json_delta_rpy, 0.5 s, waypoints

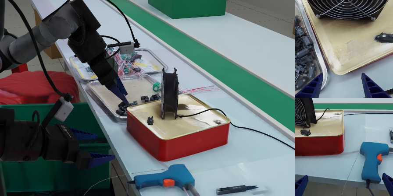R 250 -211 99, 96 15 -25, 15 -99 -1, 103. L 383 35 108, 56 -16 -81, -28 -96 0, 55. Camera 61 -1053 603, 31 86 -41, 94 -34 0

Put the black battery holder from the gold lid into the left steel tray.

{"left": {"position": {"x": 10.5, "y": -56.1, "z": 0.9}, "rotation": {"roll": -0.1, "pitch": 0.6, "yaw": 2.0}, "grip": 0.52}}
